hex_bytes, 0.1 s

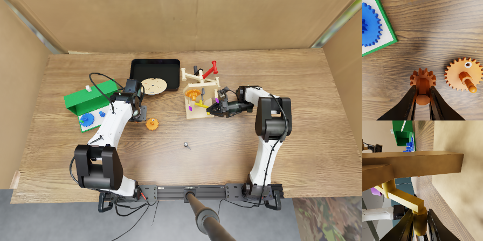R 124 830 336, -97 23 -8, 23 97 2, 15. L -215 801 294, -13 98 12, 99 13 1, 16. Camera 893, -1 94 33, 100 1 0

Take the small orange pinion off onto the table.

800800800800800800FFF7FC79E85D7BD7947A9FDA
